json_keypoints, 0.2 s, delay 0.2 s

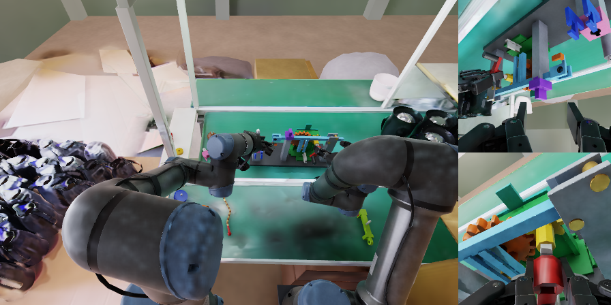R 620 -389 114, 87 24 -43, -1 -86 -50, 27. L 530 -129 258, 59 -57 -57, 70 72 1, 42. Camera -85 -1 914, 65 2 -76, 3 -100 -1
{"right": {"points": [516.0, -418.1, 165.2, 620.6, -369.0, 125.4, 620.2, -409.5, 101.8]}, "left": {"points": [458.9, -60.5, 326.4, 552.0, -106.3, 258.4, 508.5, -151.1, 257.7]}}

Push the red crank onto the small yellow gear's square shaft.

{"right": {"points": [521.3, -418.0, 163.7, 625.7, -380.2, 117.1, 625.5, -397.8, 106.9]}, "left": {"points": [458.8, -60.6, 326.7, 551.8, -106.4, 258.6, 508.3, -151.1, 257.9]}}
